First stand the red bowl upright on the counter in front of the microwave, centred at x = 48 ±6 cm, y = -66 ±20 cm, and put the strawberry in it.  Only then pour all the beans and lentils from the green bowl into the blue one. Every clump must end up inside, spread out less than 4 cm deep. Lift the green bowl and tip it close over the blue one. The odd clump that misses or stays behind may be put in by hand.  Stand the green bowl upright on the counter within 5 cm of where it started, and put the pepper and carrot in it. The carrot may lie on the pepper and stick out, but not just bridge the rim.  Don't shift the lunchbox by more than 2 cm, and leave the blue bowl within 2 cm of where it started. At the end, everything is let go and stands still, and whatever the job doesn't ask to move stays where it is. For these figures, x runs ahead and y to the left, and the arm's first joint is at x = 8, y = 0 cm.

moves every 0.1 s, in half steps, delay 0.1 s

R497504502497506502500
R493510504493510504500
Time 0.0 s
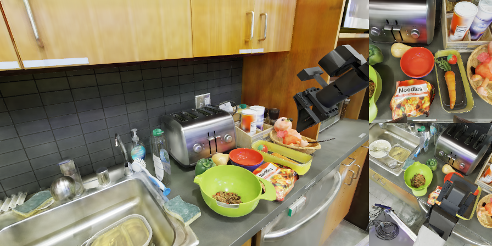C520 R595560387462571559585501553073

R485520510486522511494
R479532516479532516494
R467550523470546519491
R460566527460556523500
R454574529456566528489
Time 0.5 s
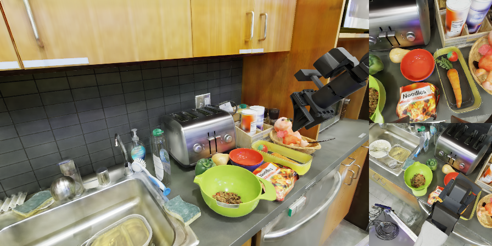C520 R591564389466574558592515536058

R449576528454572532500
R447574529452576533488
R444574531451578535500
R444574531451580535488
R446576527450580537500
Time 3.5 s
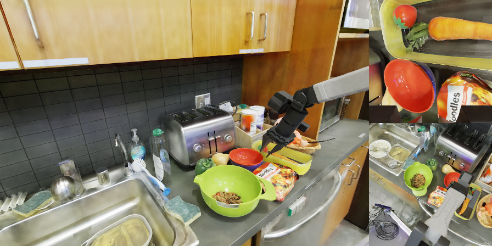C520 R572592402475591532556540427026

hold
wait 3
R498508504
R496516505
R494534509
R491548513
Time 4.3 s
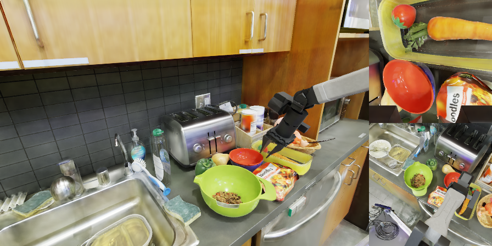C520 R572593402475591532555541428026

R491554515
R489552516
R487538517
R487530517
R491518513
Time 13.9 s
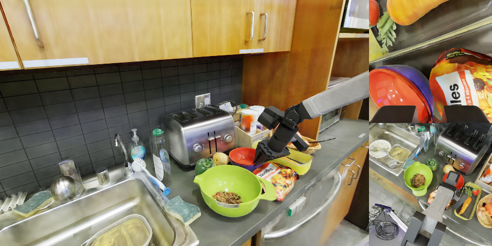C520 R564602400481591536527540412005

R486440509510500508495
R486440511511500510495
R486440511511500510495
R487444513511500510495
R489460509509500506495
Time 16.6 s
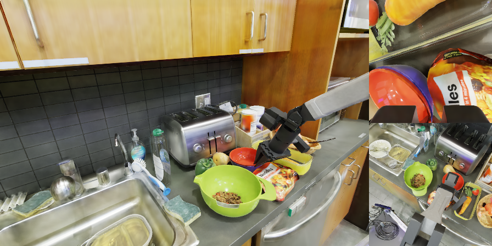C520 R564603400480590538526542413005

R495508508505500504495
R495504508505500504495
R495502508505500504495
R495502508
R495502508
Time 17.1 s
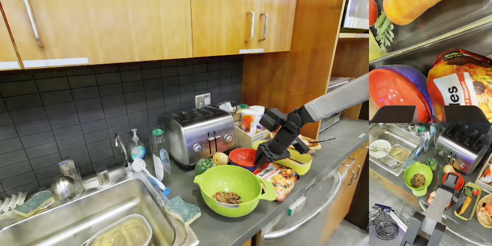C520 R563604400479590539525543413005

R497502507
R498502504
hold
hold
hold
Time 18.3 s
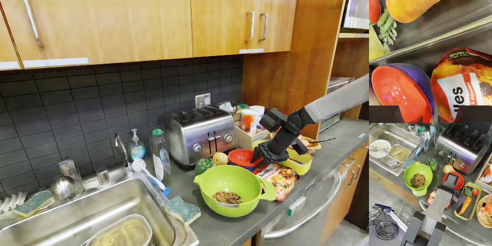C520 R563604401477588541524546415023

R504504495
R505504497
R504502495497500495500
R504502495495500492500
R506502494495500484500
R505498497495500482500
R502494499495500482500
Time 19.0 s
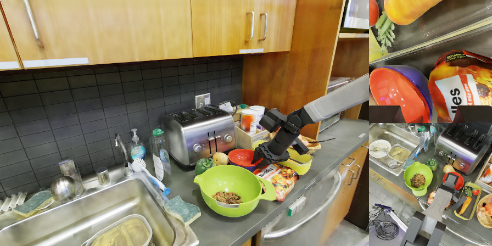C520 R563604401481590540526544414022

R500494496495498482500
R500498493496498486500
R500500493498498489500
R500500493497498492500
R498498497498498494500
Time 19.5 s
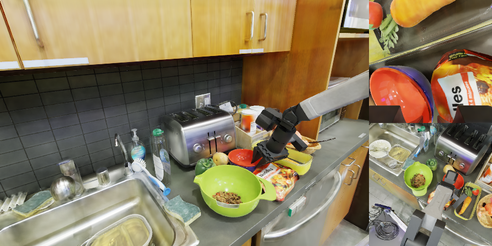C520 R564604401486591539528541413022

R496496498
R494496499
R497496499
hold
hold
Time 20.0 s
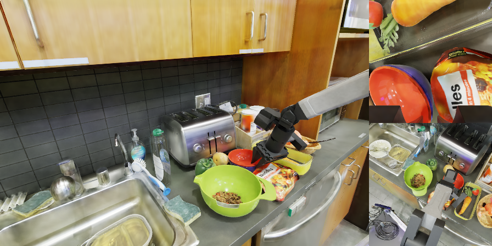C520 R563603400488592538529540413022

hold
hold
hold
R498500501500500500478
R498500501500500500478
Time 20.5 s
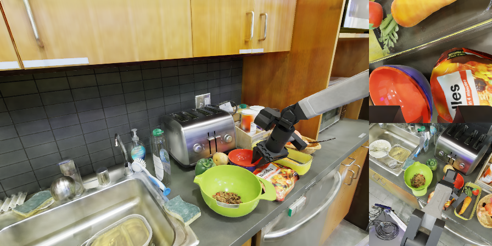C520 R563603400488592538529540413009

R500500500500500500491
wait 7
R500494500
R499488498
R499478498
R499470498
R497456499
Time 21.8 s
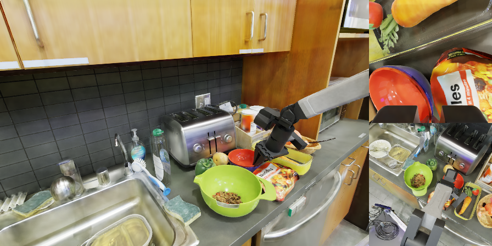C520 R564603400489592537530538412004

R496444500
R494438502
R494436502505500504497
R495446503506500506497
R497454502506500506497
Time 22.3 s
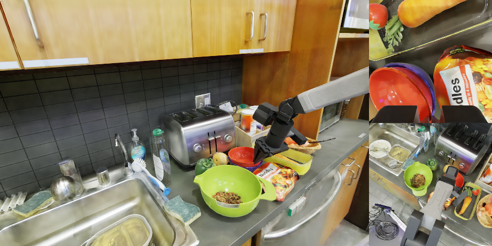C520 R564599400490593535530536412004

R497458502506500506497
R496456505509500506497
R493454507510500508497
R491454508510500508497
R491456508510500508497
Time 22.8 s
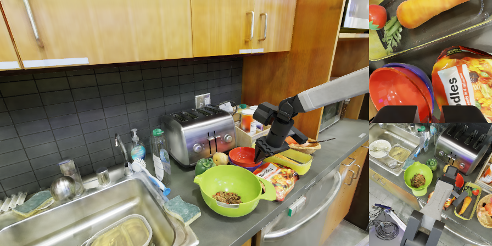C520 R564598399490593535531536412004

R493466507507500507497
R496482505
hold
R500506500
R500506500
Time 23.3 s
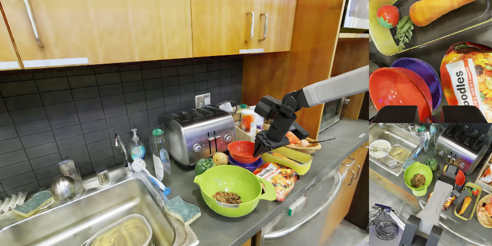C520 R563593400487592538529540413004

R500506500
R500506500
R500506500
R500506500
R500506500
R500506500
R500506500
R505494497
R511484491
R531460485499502498497
R550438482
R590414486499506498497
R622404494499510498497
R655410502496514498497
R668422496492514495497
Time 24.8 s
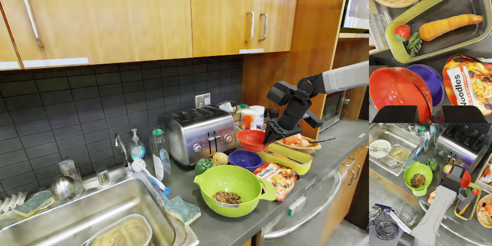C520 R578576402489589543523545414004

R673446490488514496497
R671464486486514497497
R670482487487516499497
R668496489488518500497
R664510491489518502497
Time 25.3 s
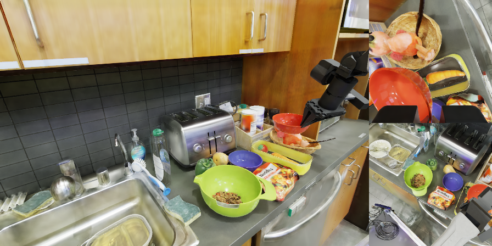C520 R615566407499590545507545411004

R663520492488518503497
R656526503489518505497
R648528517490518506497
R639540544491518508497
R633546572493518507497
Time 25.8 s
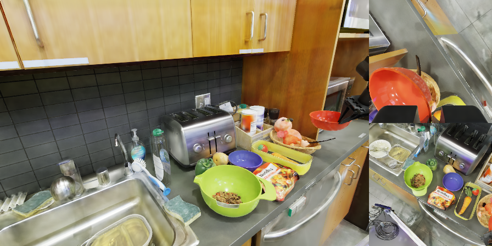C520 R652569410508591540487541410004

R625548593497516507497
R620546611503516505497
R617546622505518504497
R617550625507520503497
R603566615505518504497
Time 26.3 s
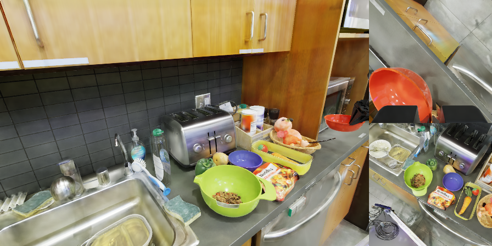C520 R677578431513592537475539411004

R590584602503516505497
R564600578502512506497
R544610562499510506497
R527602542499508506497
R521588534502506503497
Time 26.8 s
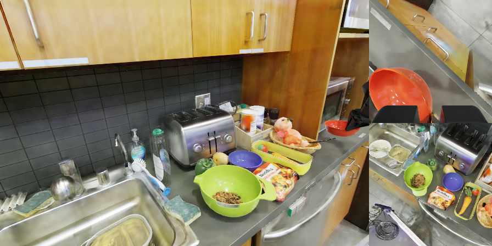C520 R688596445514593535470538412004

R517562527506506501497
R515550519506506501497
R510546508502506503497
R504548500497504507497
R504544495494504506497
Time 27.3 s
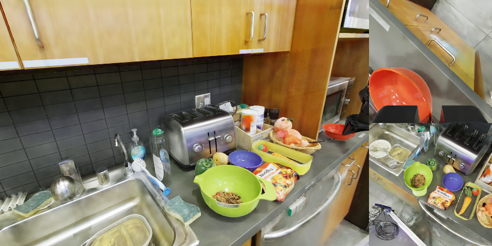C520 R690600449516591539470542414004

R504542495494504506497
R504542495494504506527
R504542495494504506527
R503538493494504506522
R502530492496504505500
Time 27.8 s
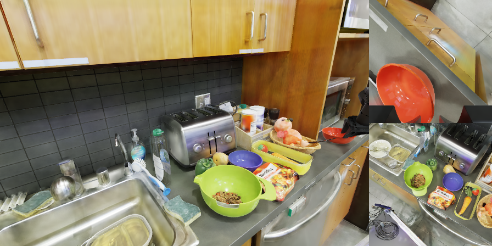C520 R690603449515591538469541414031

R500516493498502504500
R500506496
hold
hold
hold
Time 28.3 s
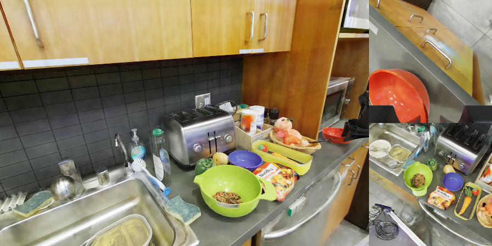C520 R691606448515592537468540414030

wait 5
R500484500
R500470500
R498440497
R493408493
R471378466502496496508
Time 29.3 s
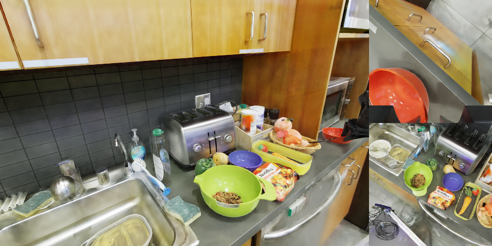C520 R690603448514592537468539414030

R449362438502490492508
R421346405502486489513
R409330394505482482507
R388342401507472474511
R372364406507466467506
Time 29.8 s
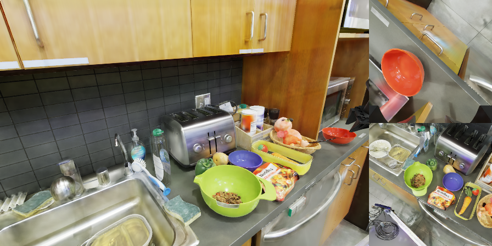C520 R678579434514590541474543414047

R354408419507454458506
R345442430504448450500
R341466451508442441500
R345470475516440435500
R352468490521438432500
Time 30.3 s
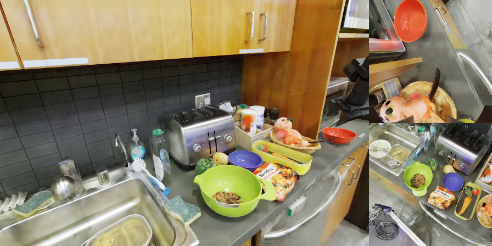C520 R642571421518586549518546413052

R358460500526440432500
R361458508529442434500
R360462510529442434500
R369494517528448440500
R377532526525454442500
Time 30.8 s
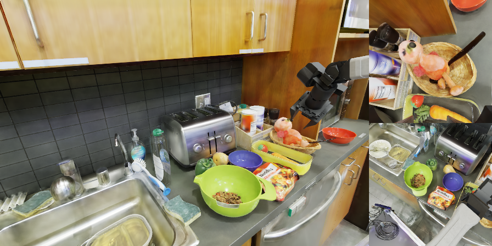C520 R605569420517571568568541440052

R399576535519468452500
R418602535515476460500
R446594539514484470500
R461572543517490478500
R478538544518494487500
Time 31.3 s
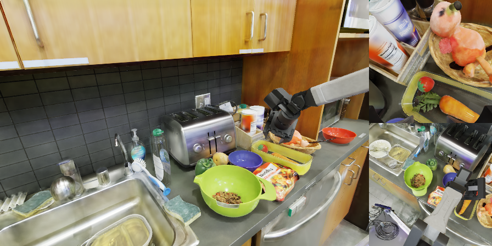C520 R588592424517566573586526456052

R487518539518498491500
R493500526515498493500
R499492517512500493500
R502490511507500493500
R504494507506500491500
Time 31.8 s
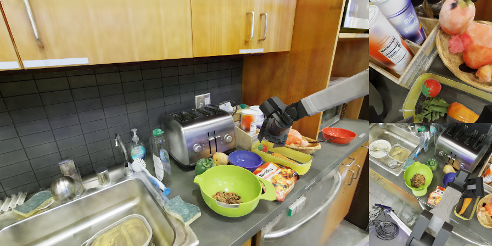C520 R585594428516562577587528459052

R507496503504500491500
R507496503504502491500
R506498501502502492500
R503500501501500494500
hold
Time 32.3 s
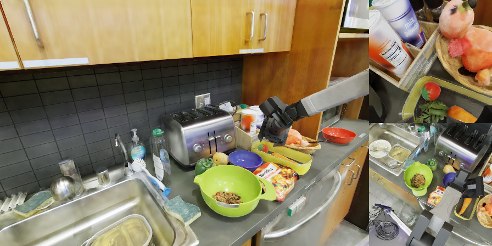C520 R587594429519560578587526459052

R496498498
R494498499
R494498499
R497498499
hold
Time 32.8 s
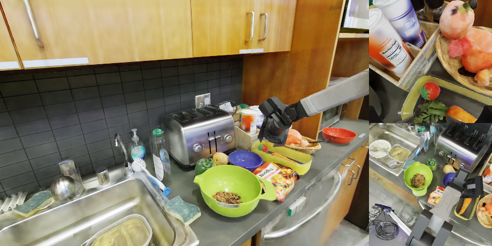C520 R586594428519560578588525459052

hold
R500498512500502500500
R502498522500504500500
R506506543500506500500
R513508562500510500500
R518522562500508500500
R526538557500508500500
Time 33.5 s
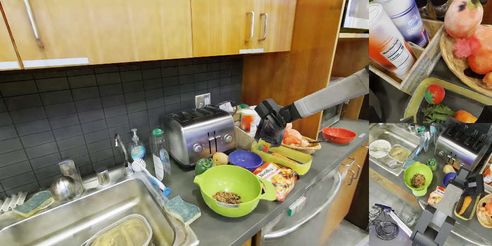C520 R585598435520560577587525458052

R525544543
R515538538
R507522538505500504500
R503512538506500506500
R505510537506500506500
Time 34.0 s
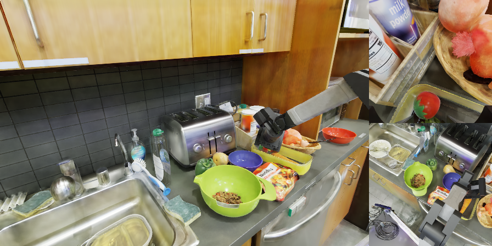C520 R588608439523561576587522456052

R505514535504500507500
R507510526
R506508520
R507506515
R506506513
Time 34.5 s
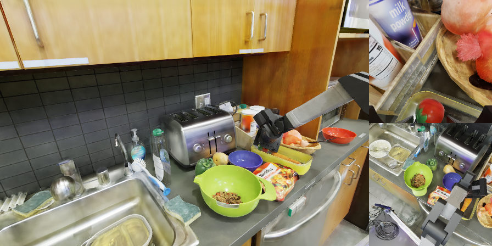C520 R588609441523559578587524456052

R507506512
R506506510
R505504508
R502504503
R497504499
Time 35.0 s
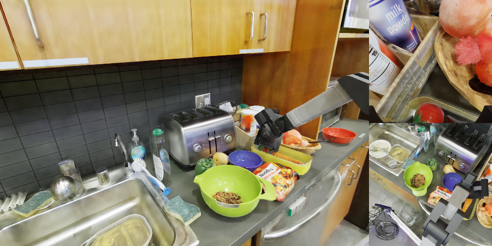C520 R590609443523559577586525455052

R495504496
R495502496
R498502497
hold
hold
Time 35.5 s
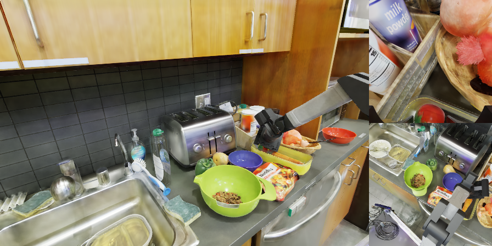C520 R589609443522560577586525456052

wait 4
R501500497499500498495
R501500497499500498495
R501500497499500498489
R500498500500500500489
R501498502500500500495
R501498502500500500489
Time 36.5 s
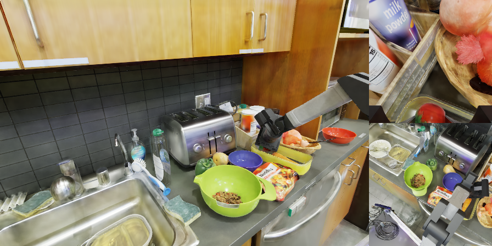C520 R589610443522560577586525456042

R500498500500500500489
R498498501500500500495
R498498501500500500489
R498498501500500500495
R499498503503500501495
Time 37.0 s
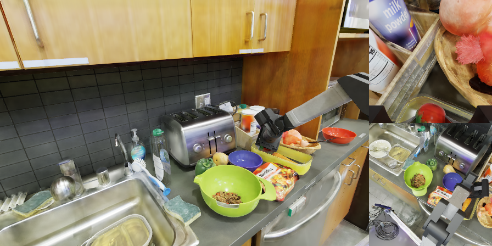C520 R589610443522561576586524456040

R501490502503500501495
R500480500503500501505
R499462498
R498446497
R498424497
R498404497
